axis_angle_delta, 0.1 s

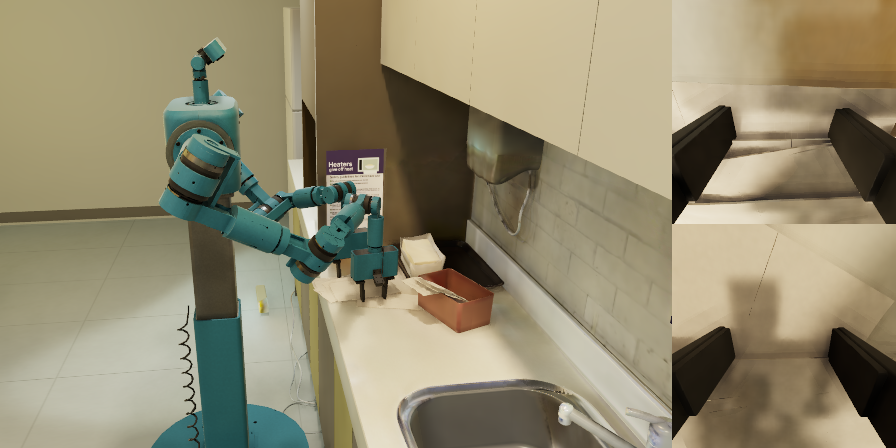R 484 -74 14, 0 1 -100, -99 -16 0, 64. L 434 90 14, 1 -3 -100, 98 18 1, 61. Camera 125 -1769 884, 13 93 -34, 99 -14 0

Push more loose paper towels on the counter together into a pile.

right position: 0.0 0.0 0.0; gripper: 6.4
left position: 0.0 -0.1 0.0; rotation: -0.99 -0.04 0.14 0.3; gripper: 6.1
